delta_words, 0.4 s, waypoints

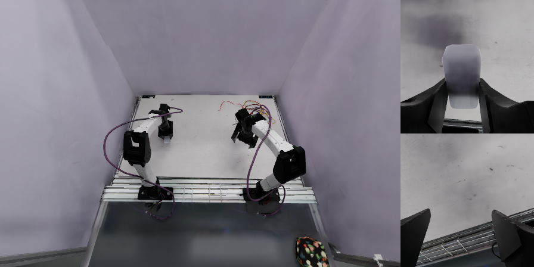R 226 837 452, 12 97 22, 89 -1 -46, 84. L -244 897 538, -4 98 20, 100 3 4, 40. Camera 966, -2 85 53, 100 3 0

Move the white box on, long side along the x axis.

R tipaway 0 open 1 L left 91 down 21 away 10 tipaway 2 cw 3 tipright 2 close 26
